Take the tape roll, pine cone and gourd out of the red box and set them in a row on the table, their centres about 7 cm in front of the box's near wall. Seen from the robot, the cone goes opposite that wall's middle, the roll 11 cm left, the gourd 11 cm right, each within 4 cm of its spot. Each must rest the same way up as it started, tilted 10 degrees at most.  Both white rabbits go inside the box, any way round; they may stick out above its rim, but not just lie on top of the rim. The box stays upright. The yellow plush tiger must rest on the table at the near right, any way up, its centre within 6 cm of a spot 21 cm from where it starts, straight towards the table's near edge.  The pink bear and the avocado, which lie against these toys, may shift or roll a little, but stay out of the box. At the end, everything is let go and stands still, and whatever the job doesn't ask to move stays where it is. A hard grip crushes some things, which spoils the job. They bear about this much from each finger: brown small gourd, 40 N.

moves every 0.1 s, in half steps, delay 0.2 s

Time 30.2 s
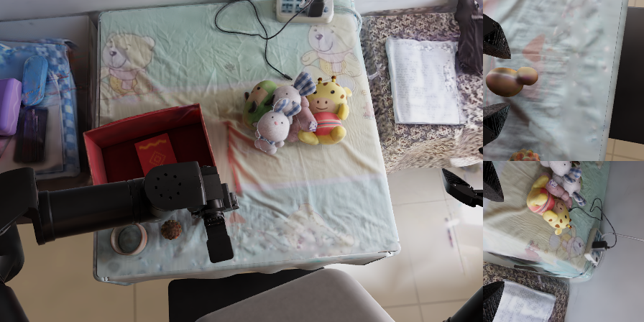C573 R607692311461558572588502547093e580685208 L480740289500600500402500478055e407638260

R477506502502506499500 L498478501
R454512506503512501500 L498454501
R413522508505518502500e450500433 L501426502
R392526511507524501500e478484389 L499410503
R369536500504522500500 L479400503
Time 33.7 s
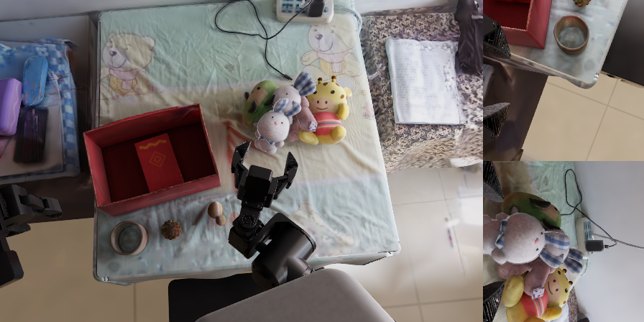C573 R514723330527541587596500470093e560687214 L396697276499600500409499457055e374614203

R514520553501508497500
R516516548501506497500
R515516535
R510512531
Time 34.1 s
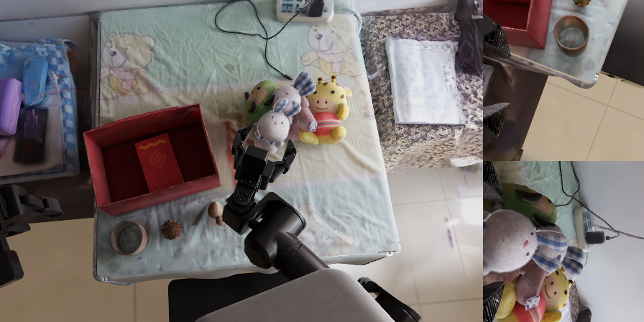C573 R517727340534541585593500463093e557685226 L396697276499600500409499457055e374614203

R505508515e514494529
R501502506e514496520
R497496504
hold
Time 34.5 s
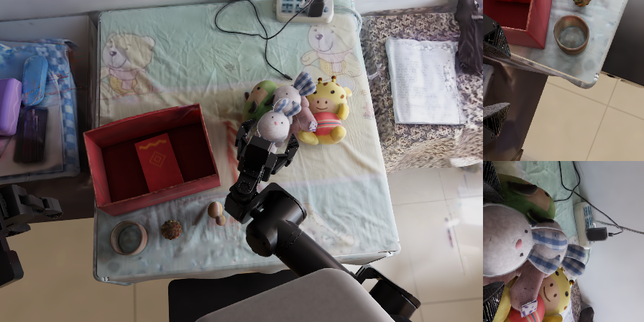C573 R519730345536541584592500461093e557684231 L396697276499600500409499457055e374614203

hold
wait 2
R500500500500500500460
R500500500500500500460
R500500500500500500460
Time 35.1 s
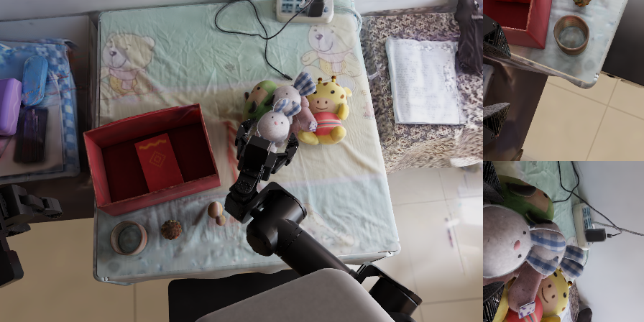C573 R518729345535541584592500462090e557684232 L396697276499600500409499457055e374614203

R500502500500500500460
R500502500500500500460
R500500500500500500460
R500500500500500500460
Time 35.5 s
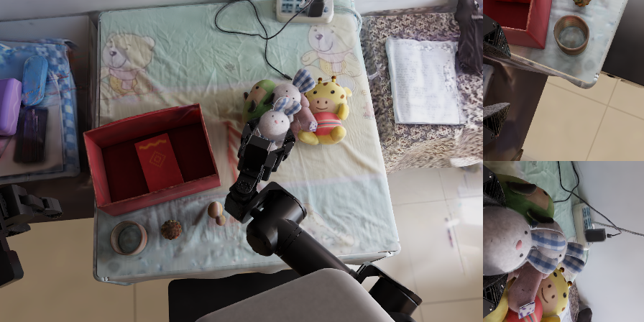C573 R518729345535541584592500462070e557684232 L396697276499600500409499457055e374614203

R497480493
R490460485
R487442482
R484438481e521500508
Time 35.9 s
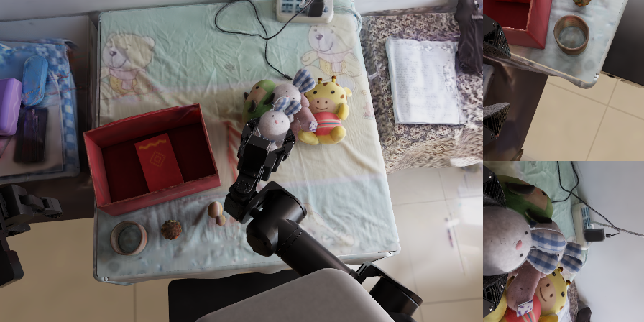C573 R518727344536541584592499461070e558684232 L396697276499600500409499457055e374614203

R486442489498484501490e552498511
R485446501498466501490
R491438509498454501490
R488432512496444500490
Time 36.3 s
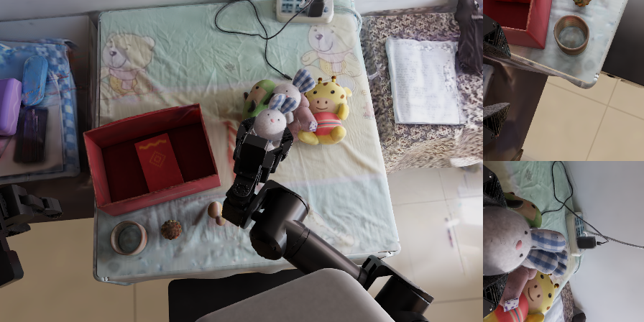C573 R515716341528542586595499469070e566684233 L396697276499600500409499457055e374614203

R493426517496444500490
R496426520498448501490
R499442516500462500490
R502458514502476499490e539476517
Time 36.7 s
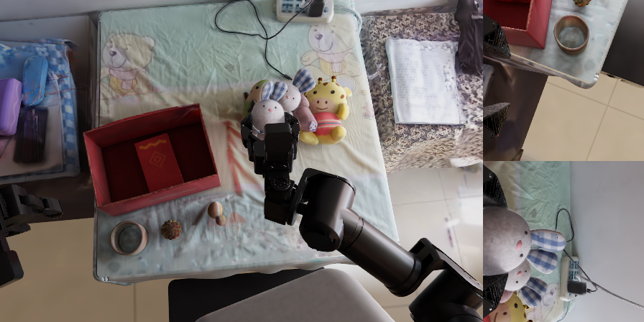C573 R511705342492547588600499509070e586679238 L396697276499600500409499457055e374614203

R499480507500488500490e513492505
R504490505
hold
hold
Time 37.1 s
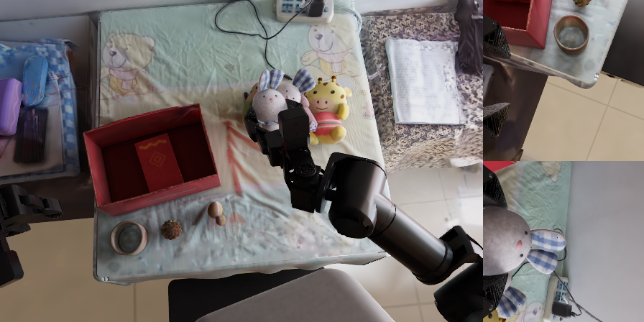C573 R511698345479547586597498524070e594674242 L396697276499600500409499457055e374614203

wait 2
R486498498501488497490
R473496495503476492490
R458494491504460485490
R444492489504450480490
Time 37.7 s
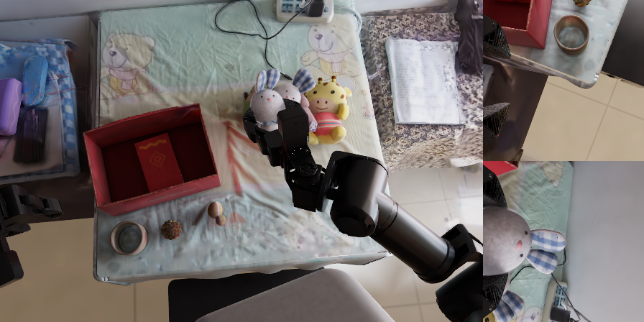C573 R509698344475548584595497530070e595673243 L396697276499600500409499457055e374614203

R440486491508444479490
R438486490508442479490
R439492489507442477490e499452558
R436492491507442477490e489452561
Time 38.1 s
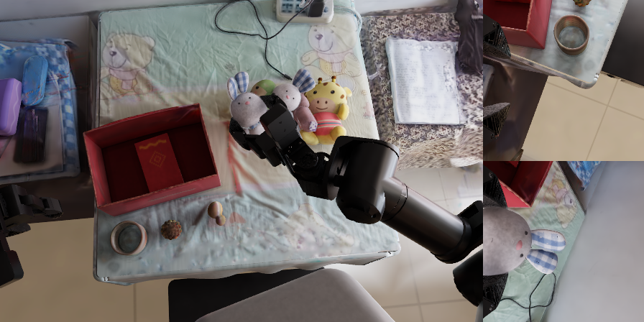C573 R496697341451550571576485563070e599664253 L396697276499600500409499457055e374614203

R436492491507442477490
R435492489507440477490
R416492487506448480490
R397492485505456482490
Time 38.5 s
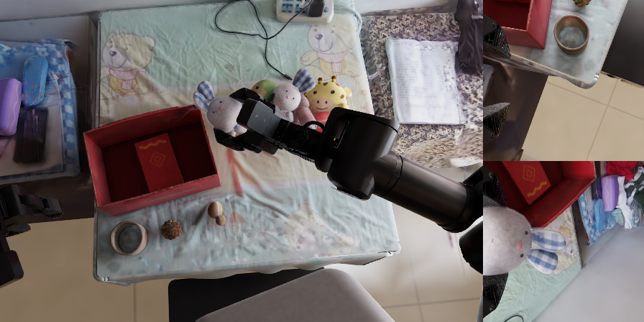C573 R482696337433558546538473588070e597654265 L396697276499600500409499457055e374614203

R377496474505458487490e401482552
R373504476507460486490e387484543
R396540477503468488490
R420566485502474490490
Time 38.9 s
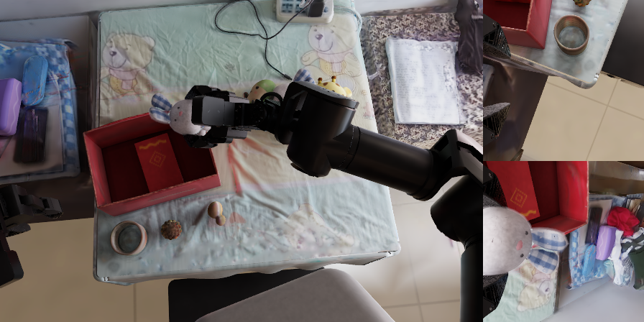C573 R460695333428565525503467594070e582647277 L396697276499600500409499457055e374614203

R462598494500488491490
R484608499
R501610497
R506606495
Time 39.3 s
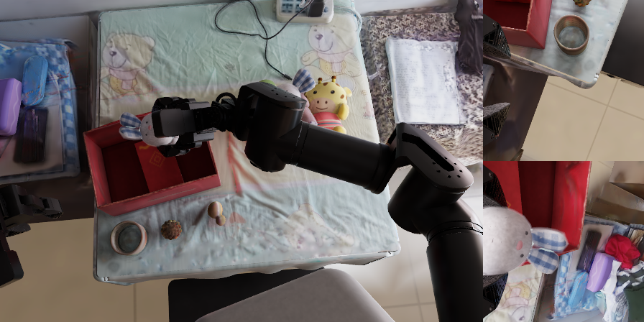C573 R446707330428568516487465593070e566648279 L396697276499600500409499457055e374614203

R505580497e480536476
R503560496e482528480
R500544496
R502540499
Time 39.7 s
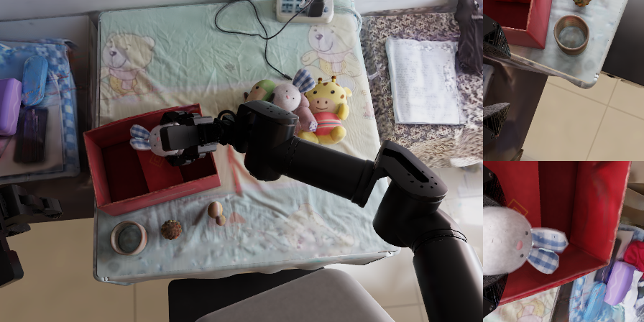C573 R446725330429569516487465593070e562655275 L396697276499600500409499457055e374614203

R502526499500500500514
R501512497500500500514
R501502497500500500512
R501502497500500500506
